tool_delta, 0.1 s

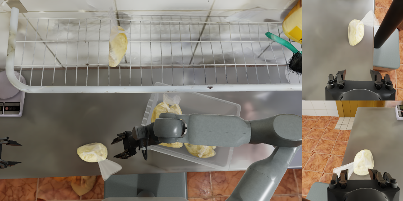R -133 1008 89, -66 73 -19, -22 5 97, 53. L -478 945 69, 42 91 -1, 12 -6 -99, 63. Camera 1158, 2 96 28, 100 -2 0

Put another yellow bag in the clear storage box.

R482512545493496507501 L500500500500500500501
